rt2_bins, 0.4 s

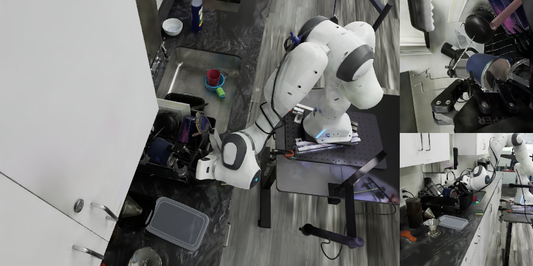R 632 297 210, 86 -36 -35, -32 13 -94, 36. Camera 472 771 1187, 6 -50 -86, -99 -12 0

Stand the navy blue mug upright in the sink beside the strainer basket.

0 128 128 128 128 128 128 153
